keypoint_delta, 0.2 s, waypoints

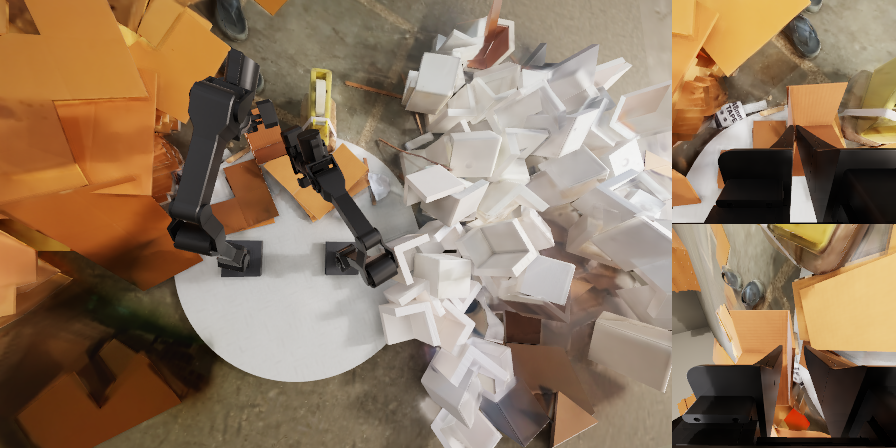R -31 655 292, -47 68 56, 31 72 -62, 24. L -162 570 322, -19 89 40, 92 2 39, 1. Camera 867, 19 98 8, 98 -19 0

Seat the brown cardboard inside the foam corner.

R519479491500499501504505495 L499501500496499500505499503
